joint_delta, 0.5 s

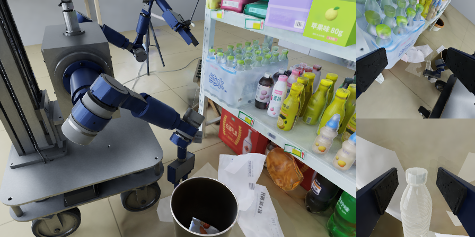R joints -44 102 -11 -31 64 63 -64, 316 -141 40, -8 -13 -99, 87 48 -13, 54. L joints -143 -86 99 -110 -57 110 -15, 512 187 647, 35 -71 -61, -68 -64 35, 86. Camera 6 -865 998, 31 76 -56, 93 -38 0

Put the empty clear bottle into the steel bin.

R490508503524497490490446 L500500500500500500500501
